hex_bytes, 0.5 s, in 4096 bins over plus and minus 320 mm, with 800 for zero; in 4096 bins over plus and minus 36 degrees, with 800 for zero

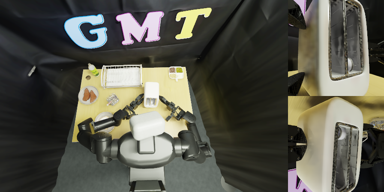R 137 1122 392, -71 5 70, 0 -100 7, 3. L -4 1120 405, 69 5 72, 0 100 -7, 92. Camera 1287, -1 94 34, 100 1 0

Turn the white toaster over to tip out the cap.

8077F783770585F6C8F617D08007E79217A18EE00D
